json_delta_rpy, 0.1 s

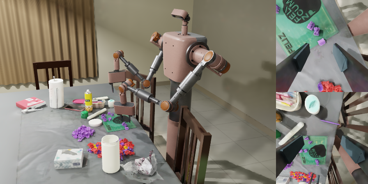R 367 -404 180, -2 1 -100, -100 -2 2, 78. L 415 -31 84, -18 -31 -94, -86 52 -1, 48. Camera 940 1679 950, -32 -88 -34, -94 34 0

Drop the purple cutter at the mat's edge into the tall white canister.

{"left": {"position": {"x": -0.1, "y": -0.7, "z": 0.7}, "grip": 0.60}}
